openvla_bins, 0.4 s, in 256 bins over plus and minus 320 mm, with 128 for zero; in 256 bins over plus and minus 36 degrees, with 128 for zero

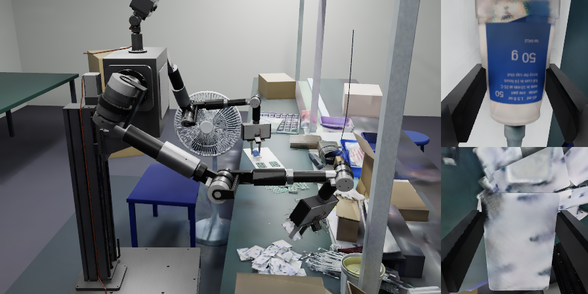R 256 288 1472, -37 76 53, -75 9 -66, 43. L 191 26 2390, 1 94 34, -98 8 -18, 34. Base. Camera 883, 0 -94 -34

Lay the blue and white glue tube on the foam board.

128 128 128 128 128 128 97 127 133 130 130 127 130 192 128 128 128
